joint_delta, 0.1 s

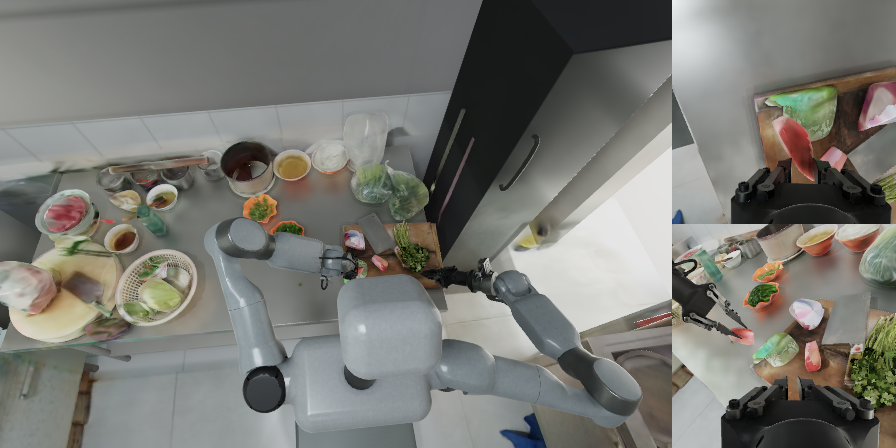R joints 22 -19 -80 113 75 -18 -43, 350 -292 210, 42 71 -57, 62 -68 -39, 14. L joints 124 79 -70 -111 102 -24 -2, 406 -54 155, 21 -29 -93, 94 -19 27, 25. Camera -88 39 1430, 48 -2 -87, -9 -100 -2

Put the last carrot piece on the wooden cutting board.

R500500500500500500500501 L532526474519540493511490
